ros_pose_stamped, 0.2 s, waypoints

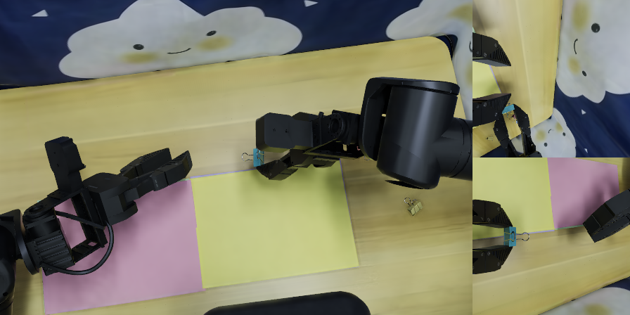R 353 -55 101, 7 45 -89, 99 -12 2, 30. L 362 100 145, 45 -70 -56, -34 -71 62, 46. Camera 156 25 1018, 22 -3 -98, -13 -99 0
right_pose: {position: {x: 0.3535, y: -0.0548, z: 0.1006}, orientation: {x: -0.726, y: -0.647, z: -0.180, w: 0.150}}
right_gripper: {position: 0.0296}
left_pose: {position: {x: 0.3621, y: 0.1005, z: 0.1448}, orientation: {x: 0.879, y: -0.071, z: 0.287, w: 0.374}}
left_gripper: {position: 0.0458}

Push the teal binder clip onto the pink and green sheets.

right_pose: {position: {x: 0.3558, y: -0.0247, z: 0.1000}, orientation: {x: -0.749, y: -0.608, z: -0.207, w: 0.164}}
right_gripper: {position: 0.0188}
left_pose: {position: {x: 0.3619, y: 0.1004, z: 0.1446}, orientation: {x: 0.879, y: -0.072, z: 0.287, w: 0.374}}
left_gripper: {position: 0.0468}
